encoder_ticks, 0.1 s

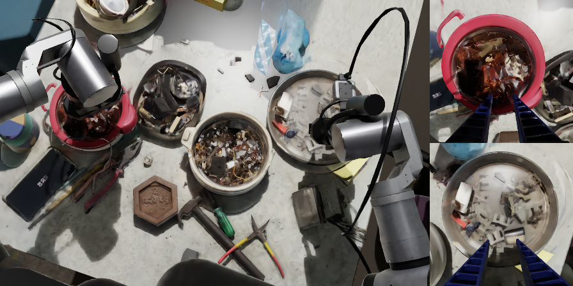R joints -55 -28 32 -68 -43 75 -76, 523 -134 76, 34 17 -92, 34 -94 -5, 44. L joints -58 72 -64 -91 75 76 5, 387 364 102, 5 17 -98, 74 -66 -8, 35. Camera 141 4 1126, 25 9 -96, 34 -94 0
1421,1734,2412,1274,1556,2901,1178,44,1384,2872,1323,1014,2898,2907,2108,35

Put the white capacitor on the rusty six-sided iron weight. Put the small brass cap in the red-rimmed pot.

1445,1748,2407,1234,1595,2876,1257,43,1395,2890,1317,935,2883,2886,2156,34
